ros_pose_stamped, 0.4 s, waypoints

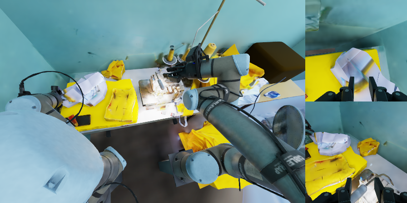R 449 -202 326, 54 63 -56, 76 -65 0, 42. L 492 381 162, 64 18 -74, 77 -16 62, 28. Camera 69 4 740, 46 -19 -86, -22 -97 10
right_pose: {position: {x: 0.4491, y: -0.2022, z: 0.3260}, orientation: {x: -0.803, y: -0.370, z: -0.425, w: 0.194}}
right_gripper: {position: 0.0423}
left_pose: {position: {x: 0.4915, y: 0.3809, z: 0.1616}, orientation: {x: 0.693, y: 0.626, z: 0.319, w: 0.160}}
left_gripper: {position: 0.0280}

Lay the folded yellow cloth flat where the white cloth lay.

right_pose: {position: {x: 0.4492, y: -0.2020, z: 0.3261}, orientation: {x: -0.803, y: -0.370, z: -0.425, w: 0.194}}
right_gripper: {position: 0.0419}
left_pose: {position: {x: 0.4690, y: 0.3751, z: 0.1924}, orientation: {x: 0.693, y: 0.626, z: 0.320, w: 0.160}}
left_gripper: {position: 0.0283}
